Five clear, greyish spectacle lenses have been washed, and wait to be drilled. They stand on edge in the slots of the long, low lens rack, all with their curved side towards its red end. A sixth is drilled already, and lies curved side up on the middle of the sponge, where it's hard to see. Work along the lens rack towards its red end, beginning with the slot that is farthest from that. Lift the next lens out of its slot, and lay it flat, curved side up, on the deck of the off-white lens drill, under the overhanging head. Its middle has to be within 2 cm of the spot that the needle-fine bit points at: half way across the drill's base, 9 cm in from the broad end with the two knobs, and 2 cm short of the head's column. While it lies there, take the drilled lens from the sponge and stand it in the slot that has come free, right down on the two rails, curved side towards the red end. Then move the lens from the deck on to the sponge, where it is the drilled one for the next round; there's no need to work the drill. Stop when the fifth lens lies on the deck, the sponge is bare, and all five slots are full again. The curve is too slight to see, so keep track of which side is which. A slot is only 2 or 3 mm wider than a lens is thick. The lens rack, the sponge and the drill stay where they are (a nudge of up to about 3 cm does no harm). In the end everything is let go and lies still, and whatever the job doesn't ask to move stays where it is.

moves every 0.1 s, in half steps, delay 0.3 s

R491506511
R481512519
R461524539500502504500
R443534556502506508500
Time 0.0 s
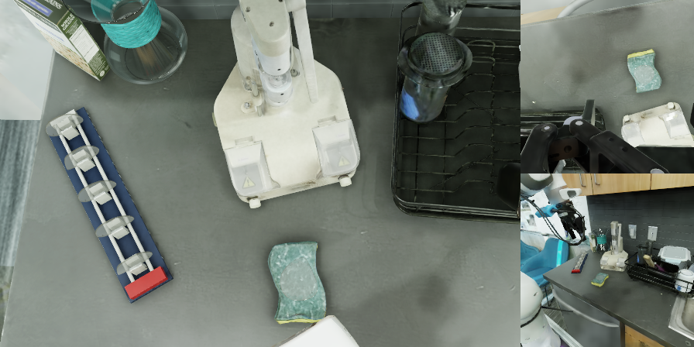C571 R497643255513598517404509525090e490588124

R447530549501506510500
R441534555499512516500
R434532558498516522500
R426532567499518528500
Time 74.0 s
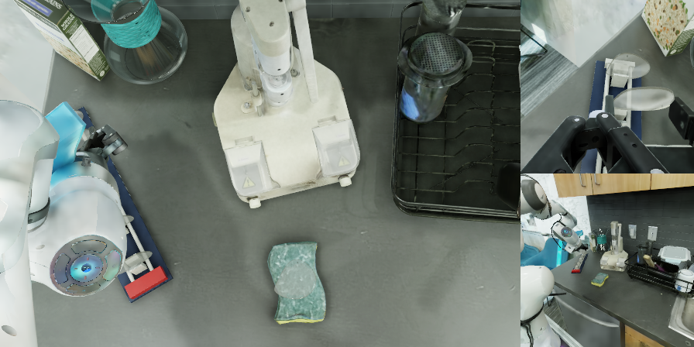C571 R414700337464567564580487559057e462592218

R544484483512456463490
R543482485514456464490
R545480486514456464490
R546478487514456464490
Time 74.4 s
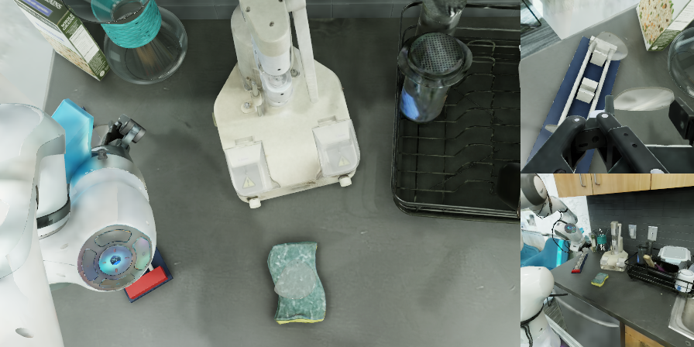C571 R424697335465570562563469571057e467587216

R548478488514456464490
R548478488514456464490
R550480489514456464490
R551482490514456464490
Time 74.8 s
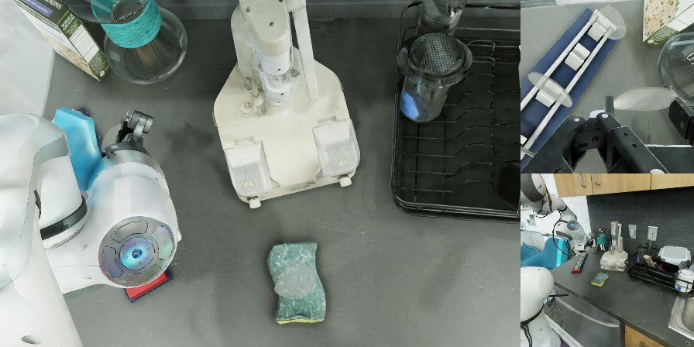C571 R432695334466573560540453579057e471584213

R551482490515456465490
R551482490517456463490
R552482493515454462490
R551482495515456462490
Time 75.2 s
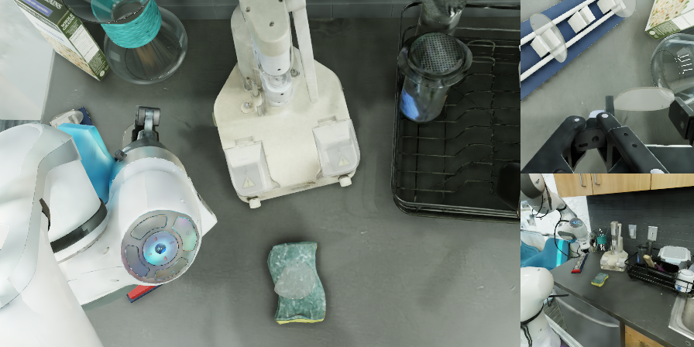C571 R441693333468574559513442581057e475581211

R551484495514456464490
R549484494514456464490
R551484495515456462490
R551484495515456462490
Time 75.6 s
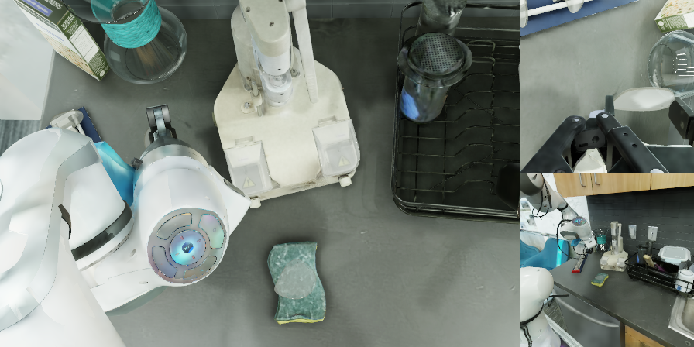C571 R449692332471576558485436576057e479579209

R551486495517456463490
R553486496517456463490
R554488497517456463490
R553488499515458465490
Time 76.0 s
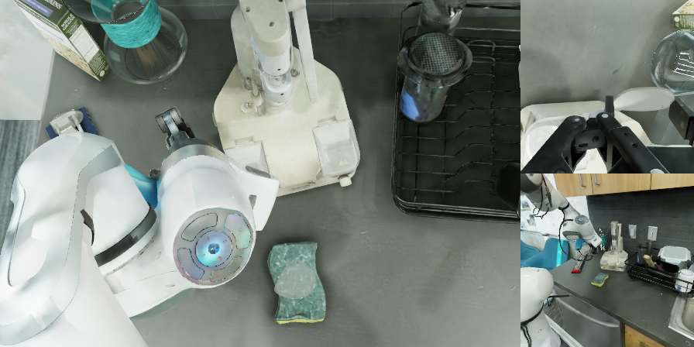C571 R458691331473577558457437565057e482578207

R552488497515458465490
R550488499515458465490
R549490498515458465490
R549490501515458465490
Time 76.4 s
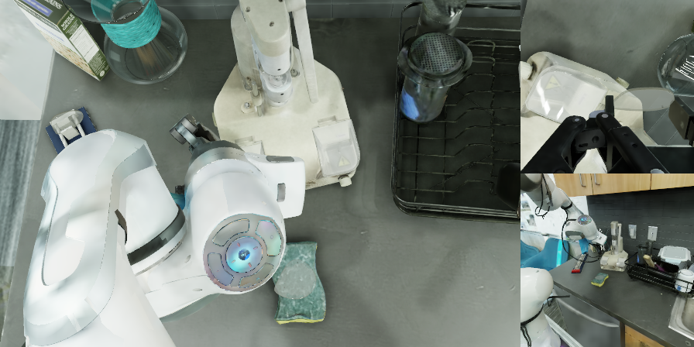C571 R467691330476578558433443548057e484577206

R549490501515460465490
R550490504517460466490
R549492505517460466490
R551492506517458466490
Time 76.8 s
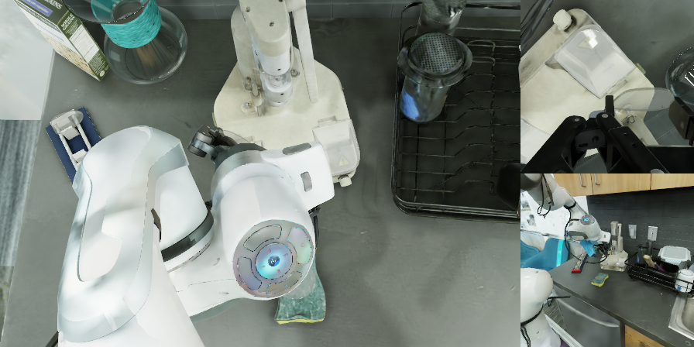C571 R476691329479578559415456528057e486576205

R551494514517460466490
R550494518517460466490
R544498531517460466490
R538502544517460466490
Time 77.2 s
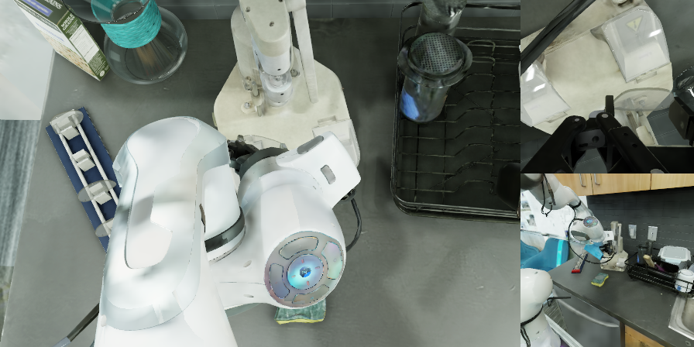C571 R484692329481577560404472506057e488576205

R521510563516464468490
R507518574513472473490
R498524573509482479490
R495532568505488484490
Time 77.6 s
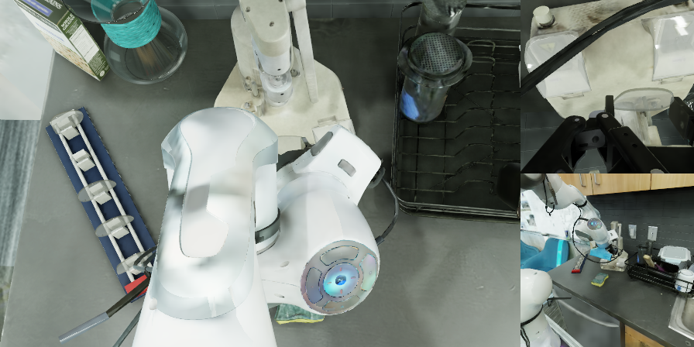C571 R490692330481576563402489483057e489576207

R495532563505494489490
R497528557504496493490
R498520551503498495490
R500516545
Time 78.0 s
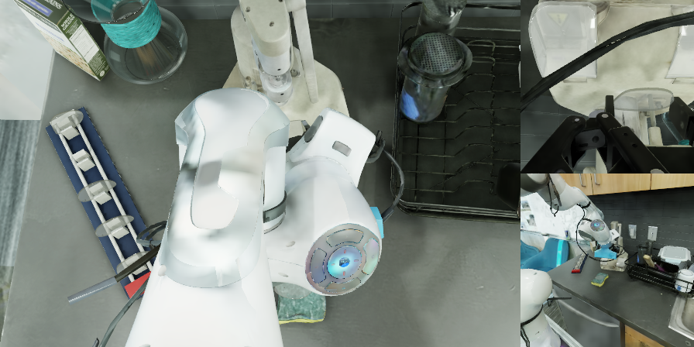C571 R490695336481575563403497474057e487579211

R500516540
R502516537
R502518534
R503518533
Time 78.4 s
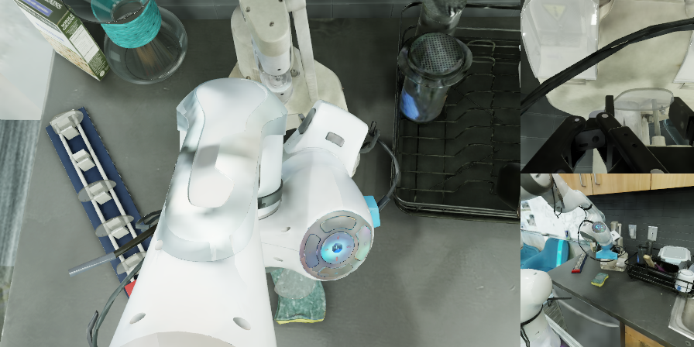C571 R489698339481575564404499473057e485581215

R504518531
R504516531
R504512531
R503508528
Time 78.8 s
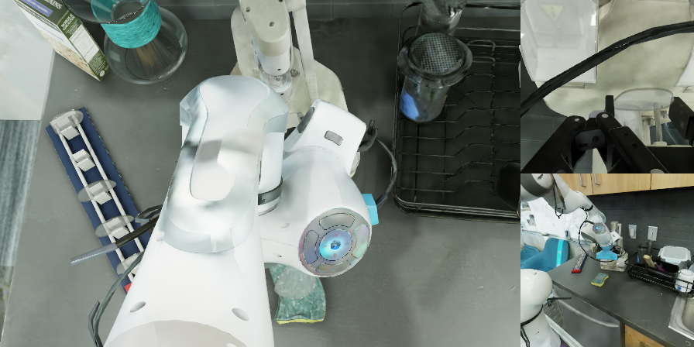C571 R489700340481575564404499473057e484582216

R503506528
R504506527
R504506527
R504506524
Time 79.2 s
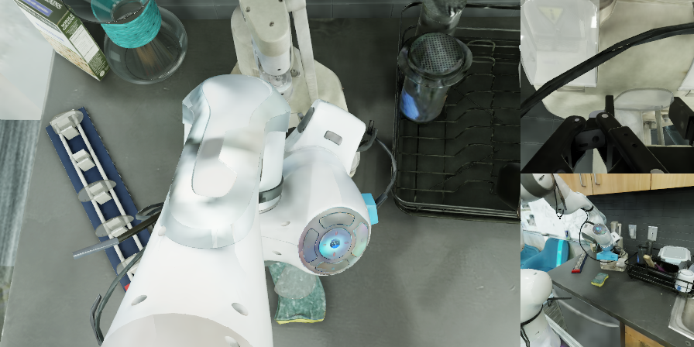C571 R489700340481575564404499473057e484583218

R503506518
R501506510
hold
hold
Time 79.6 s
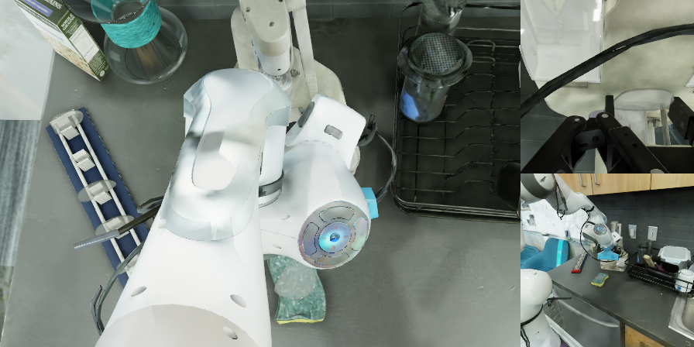C571 R489701343482574564404500473057e483584219

R500494496
R500494496
R499494494
R499494494
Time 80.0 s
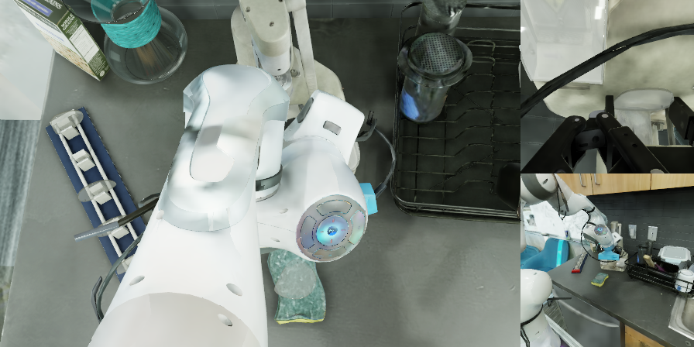C571 R489701344482574564404500474057e483585220

R499496494
R499494494
R499496494
R499496494
R499496494
R499496494
R499498494
R500500493
R499502494
R498502496
hold
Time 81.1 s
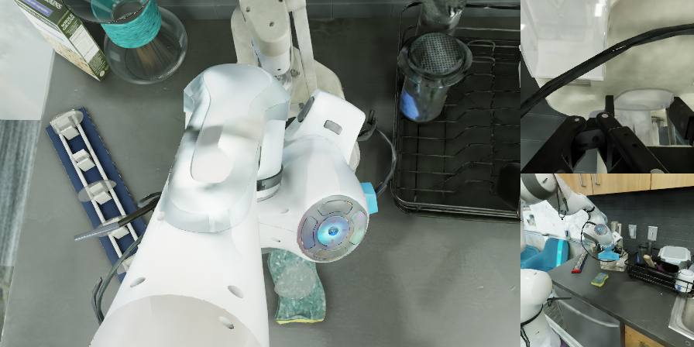C571 R489701344482574565404500474057e483584220

hold
hold
R497500501500500500525
R497500501500500500525
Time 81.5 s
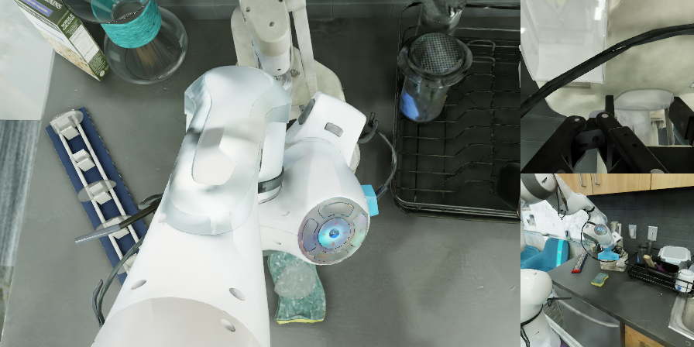C571 R489701344482574564404500474057e483584220

R497498501500500500525
R497498501500500500519
R499486494500500500506
R501474491
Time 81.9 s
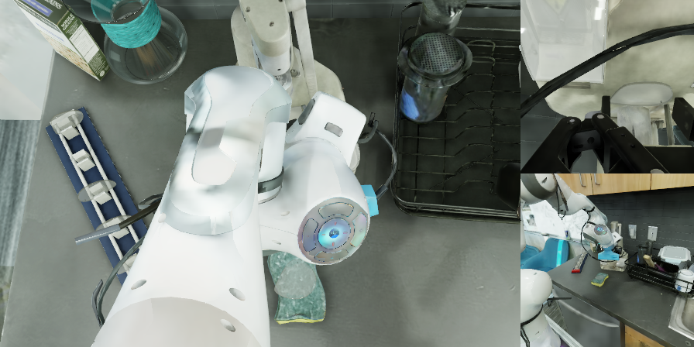C571 R489701344482574564404500474076e483584219

R505460466500494500500
R512452441498490499500
R513464413498480499500
R512478396497472501500
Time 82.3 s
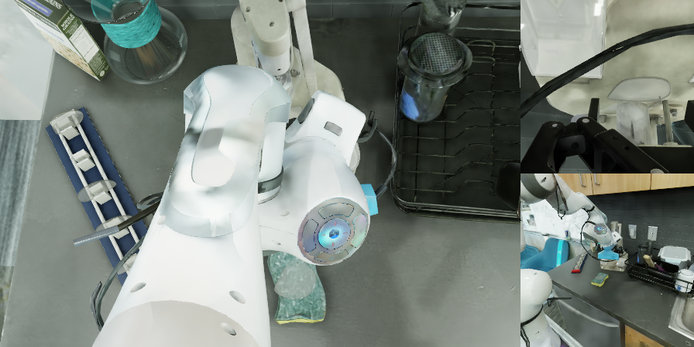C571 R489699343482574565404500473082e484582217

R508490396499466502500
R509502394499462502500
R508510396499460502500
R508512403500462500500
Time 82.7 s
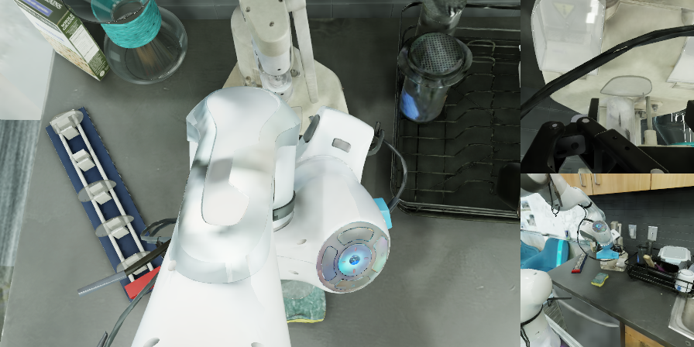C571 R490695332475574562407500463082e489577209

R506514402500460500500
R504514401500460500500
R505512411500464500500
R505514411501464498500
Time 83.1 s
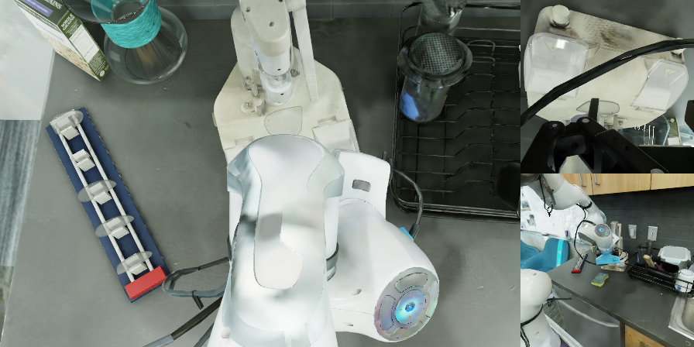C571 R490697317464574556416500446082e495573200

R506514409501462498500
R507510426501470498500
R509514427502470501500
R510516425502468501500
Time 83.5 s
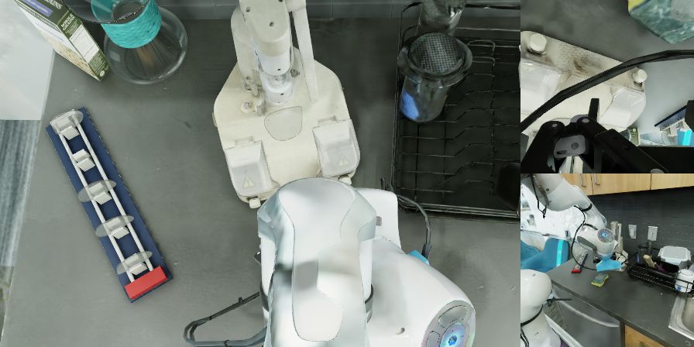C571 R489701304454575548428500431082e500572194

R510512444500474500500
R514520449501478498500
R513524458501480498500
R512522467501482498500
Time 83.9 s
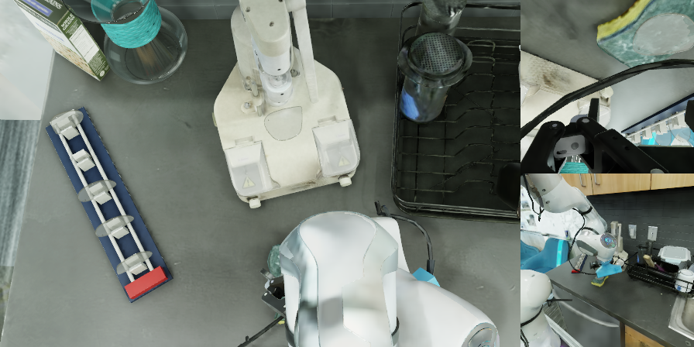C571 R489704293447574541439499421082e502571190

R514530478499486497500
R517534492499490497500
R518540497498492496500
R519538503497496498500
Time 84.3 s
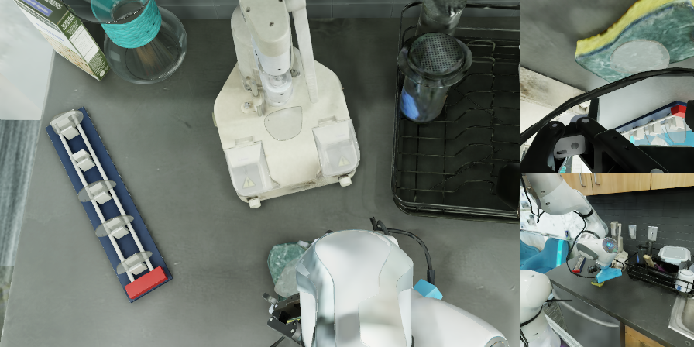C571 R488706288443573537445500416082e503571190

R520538506
R520534513
R521534516
R521530518
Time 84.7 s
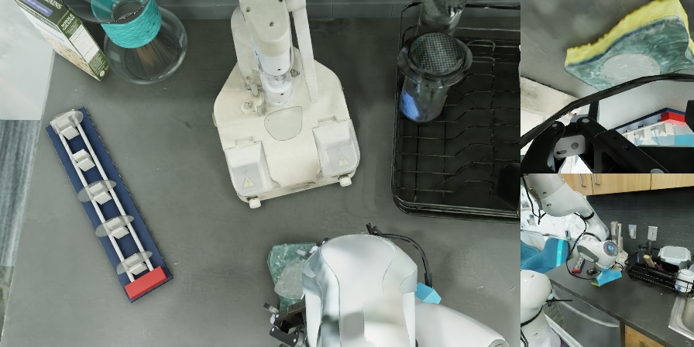C571 R488710286442574535449500414082e502571192

R522530521
R522530521
R522526521
R522522521
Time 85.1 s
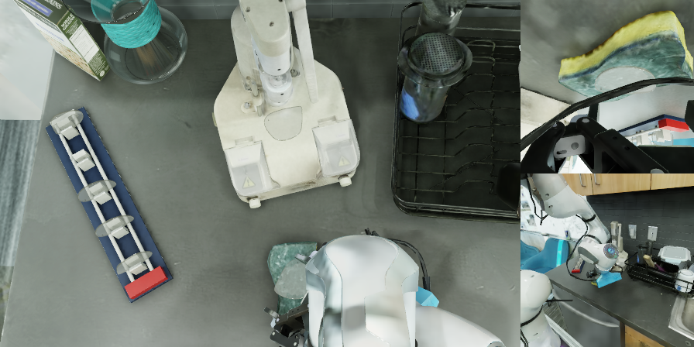C571 R488712285442574534449499414082e501572195

R522518521
R520514520
R520514520
R521514518
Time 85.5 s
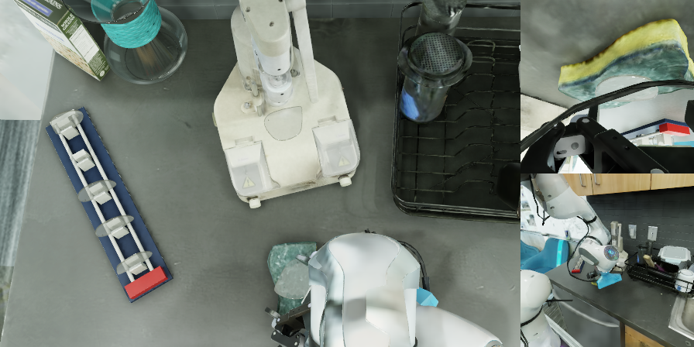C571 R488714285442574534449499414082e501572197

R518514516
R514512511
R506508506
hold
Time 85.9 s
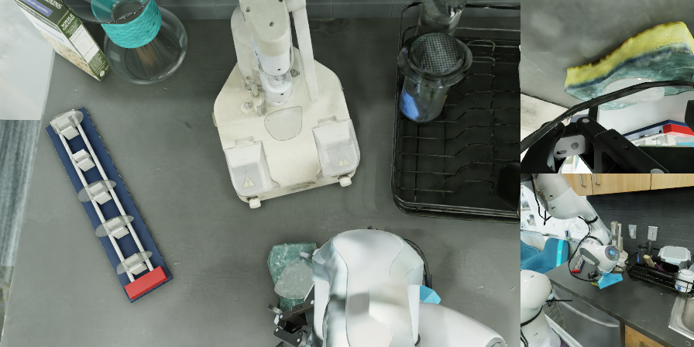C571 R489715287442574535448500415082e500573198

hold
R497494498
R497494498
R497494498
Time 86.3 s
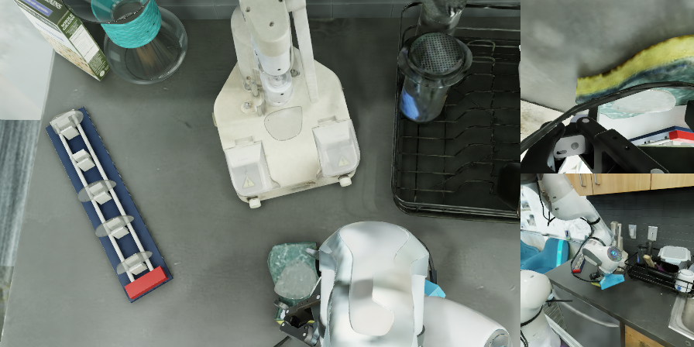C571 R491716288443575534448499415082e499574201

R497494498
R497494498
R497494498
R497494498
R497494498
R497494498
R498494496
R498496496
R497498493
R499500494
R499502494
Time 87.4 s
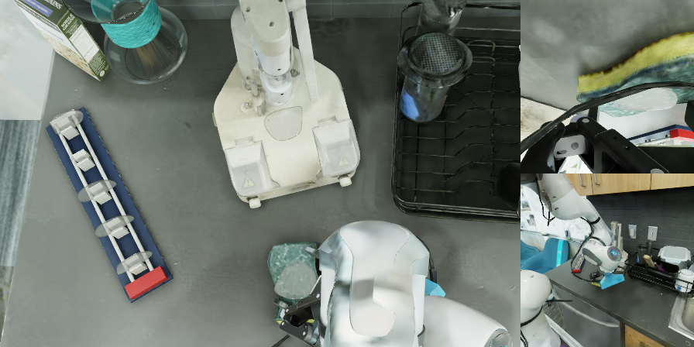C571 R491715288443574535448500415082e500574201

hold
hold
hold
hold
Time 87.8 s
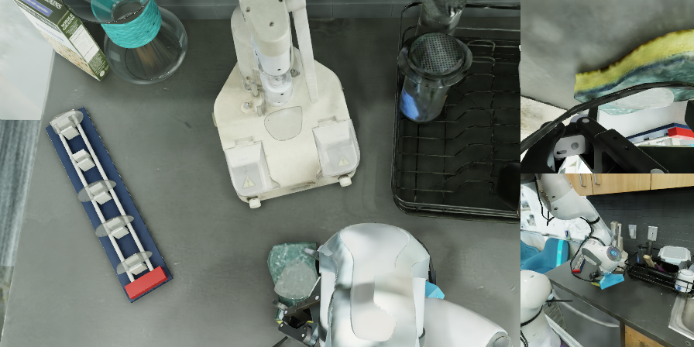C571 R490715288442574535448500415082e500573200

hold
R501506503499500497493
R499510502499500497493
R498510503500500500486
R498510503500500500492
R501510503500500500485
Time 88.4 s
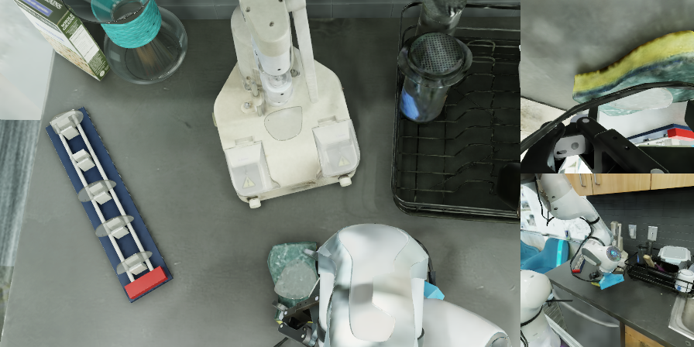C571 R490716288443574535448500415075e500573200

R501510503500500500492
R501510503500500500484
R500510500498500499491
R500510500498500499460
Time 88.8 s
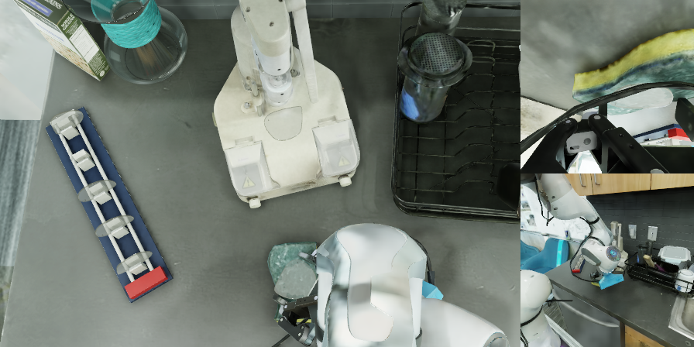C571 R490715288443574535448500415060e500573200

R500510500498498499460
R503490499498498499460
R504472498498500499460
R500440500497502501490
